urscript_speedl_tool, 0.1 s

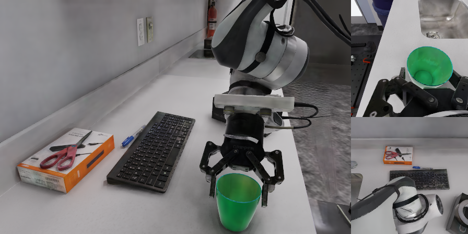R 110 334 357, -20 62 -76, -96 1 26, 82. Camera 380, 0 42 91, 100 0 0

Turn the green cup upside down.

speedl(in_tool([0.000, 0.001, -0.006, -0.02, 0.02, 0.00]), a=5)
rq_move(124)
